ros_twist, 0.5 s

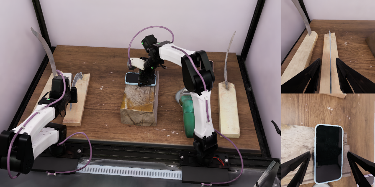R 374 -15 129, 22 43 -88, 97 0 25, 88. L 251 304 127, 86 7 -51, 8 -100 0, 36. Camera -668 -92 1045, 71 5 -70, 8 -100 0

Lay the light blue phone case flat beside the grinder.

right_twist: {linear: {x: 0.019, y: -0.001, z: -0.001}, angular: {x: 0.00, y: 0.00, z: 0.00}}
right_gripper: {position: 0.088}
left_twist: {linear: {x: 0.030, y: 0.002, z: -0.018}, angular: {x: 0.00, y: 0.01, z: -0.01}}
left_gripper: {position: 0.036}
